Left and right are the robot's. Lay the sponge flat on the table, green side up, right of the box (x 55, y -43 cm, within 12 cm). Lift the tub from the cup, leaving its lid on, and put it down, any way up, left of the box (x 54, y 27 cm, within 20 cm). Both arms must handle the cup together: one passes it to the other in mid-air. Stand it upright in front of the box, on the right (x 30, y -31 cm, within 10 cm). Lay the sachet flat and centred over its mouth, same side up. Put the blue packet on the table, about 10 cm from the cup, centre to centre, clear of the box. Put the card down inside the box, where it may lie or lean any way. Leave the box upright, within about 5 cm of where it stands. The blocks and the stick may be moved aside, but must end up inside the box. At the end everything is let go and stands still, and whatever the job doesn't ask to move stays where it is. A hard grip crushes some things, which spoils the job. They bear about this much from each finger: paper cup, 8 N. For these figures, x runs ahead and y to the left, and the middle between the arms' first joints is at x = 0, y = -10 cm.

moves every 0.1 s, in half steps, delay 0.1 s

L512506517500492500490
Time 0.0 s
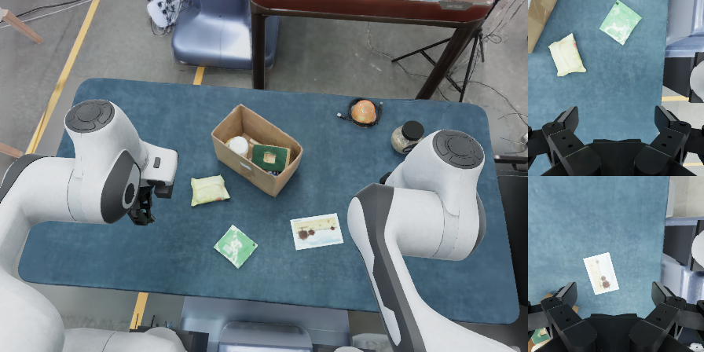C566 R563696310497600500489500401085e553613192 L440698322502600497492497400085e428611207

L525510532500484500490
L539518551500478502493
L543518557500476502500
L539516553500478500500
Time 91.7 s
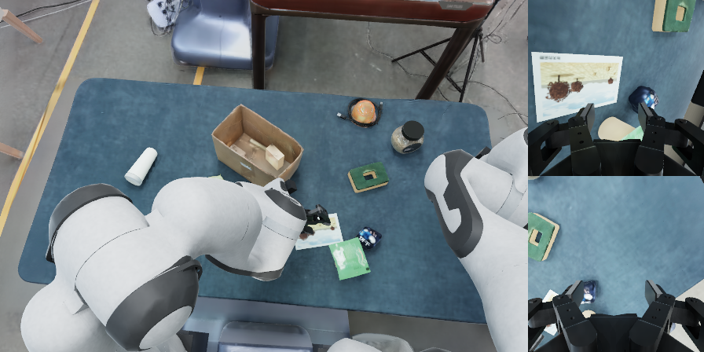C566 R612714322500600500570500428070e556604227 L541751322565576502574437525050e457615273

L517514517499496516500
L513506511499498510500
L509508507499498508500
L507510509499498508500
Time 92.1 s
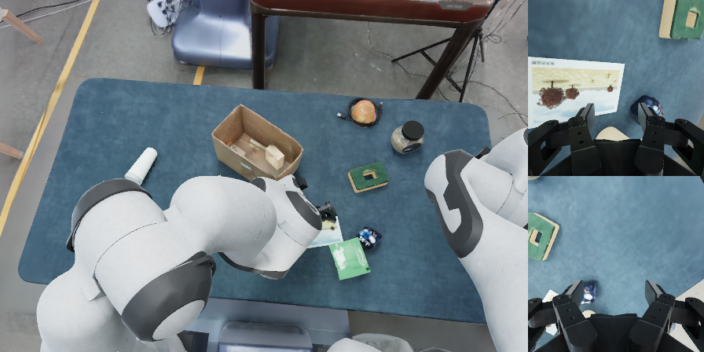C566 R612714322500600500570500428070e556604227 L544753325557582503578444528050e461618275

L513510511501496508500
L515508509499496508500
L511510509499498508500
L509508507499500508500
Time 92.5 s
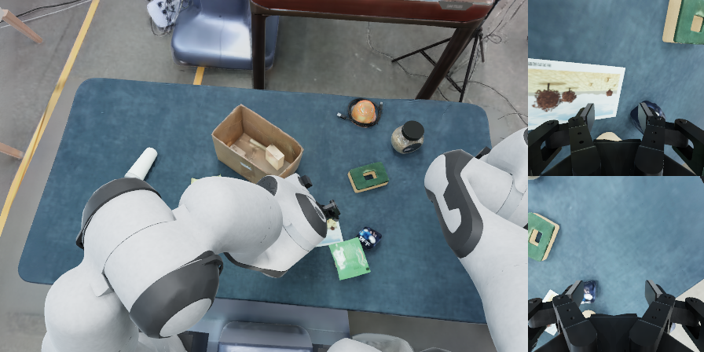C566 R612714322500600500570500428070e556604227 L546755326553585504580449530050e463619276

L503506508
L502502504
hold
hold
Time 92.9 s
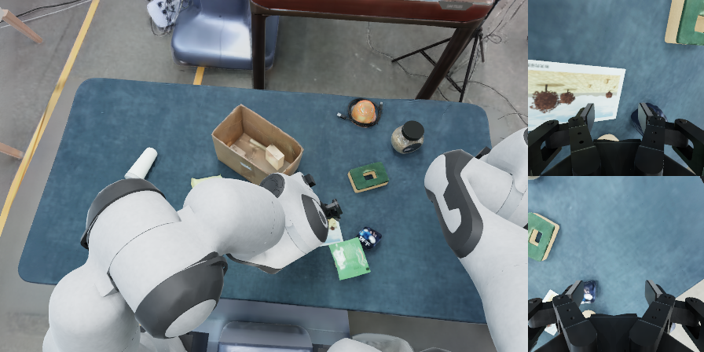C566 R612714322500600500570500428070e556604227 L547755327551586503582451531050e464620276

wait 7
L498522500
L496544500
L498550500
L502536502
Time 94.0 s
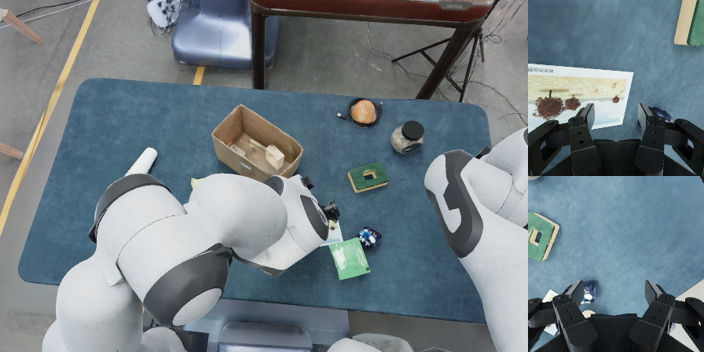C566 R612714322500600500570500428070e556604227 L546761327550587503582452531050e465623280

L504520500
L500522498
L500514500
L500510500
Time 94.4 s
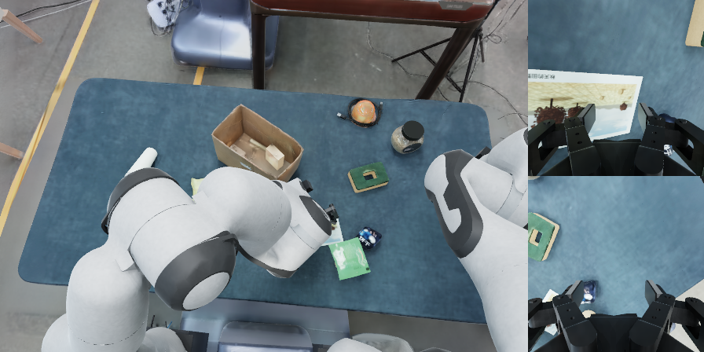C566 R612714322500600500570500428070e556604227 L547766327551586503582451531050e467626284

L475502490
L454498482
L431498472
L431498470
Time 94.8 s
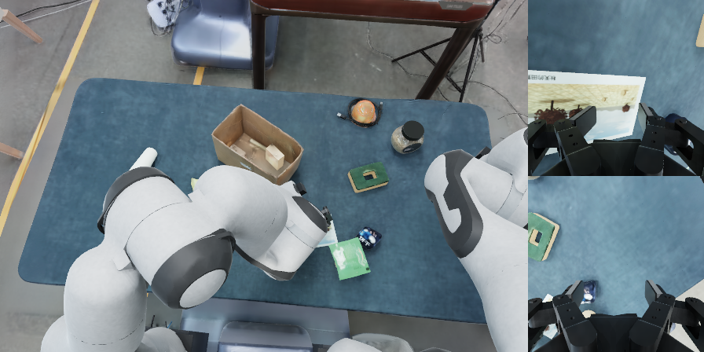C566 R612714322500600500570500428070e556604227 L541767325550586504582451531050e465625284

L456498480
L454498480
L446500479
L448500478
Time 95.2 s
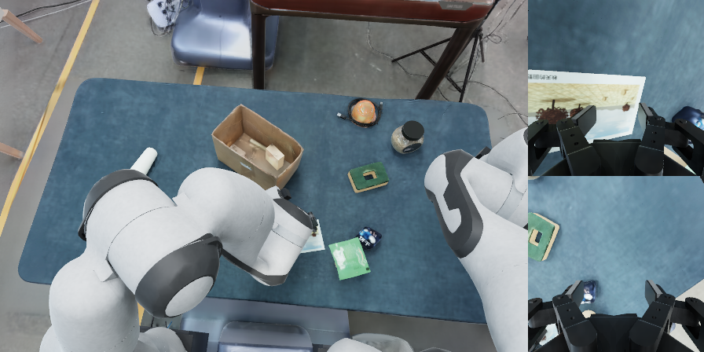C566 R612714322500600500570500428070e556604227 L530767321550586504582451531050e461621281

L450498480
L448498482
L450500482
L448500484
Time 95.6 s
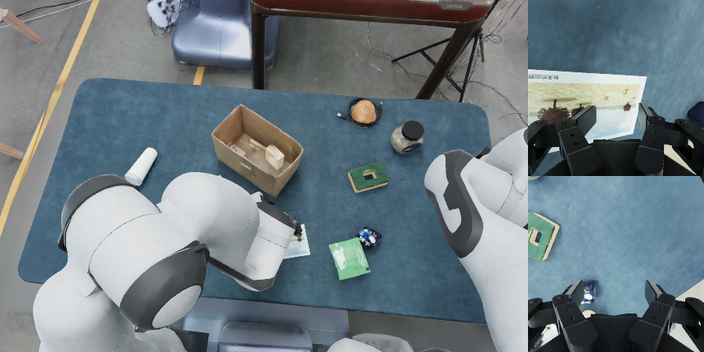C566 R612714322500600500570500428070e556604227 L519767317550587503582451531050e457617277

L446500485
L450500484
L446498485
L445498489
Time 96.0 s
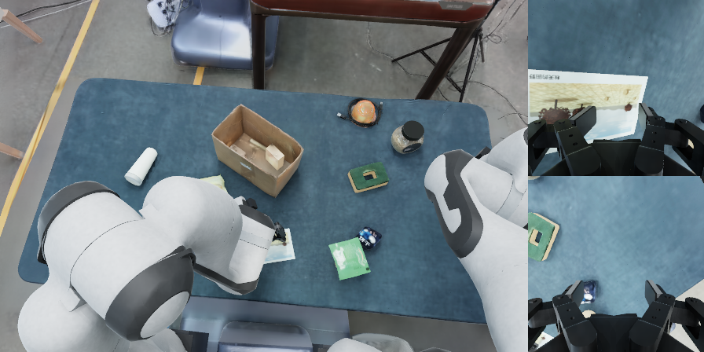C566 R612714322500600500570500428070e556604227 L509767314550586503582451531050e453614274

L445500487
L440500485
L441498487
L441498487
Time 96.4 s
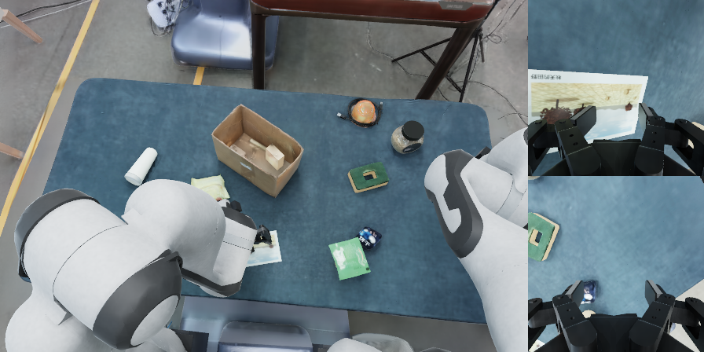C566 R612714322500600500570500428070e556604227 L498767312550586504582451531050e450612271

L439498487
L439498489
L441500489
L439498489
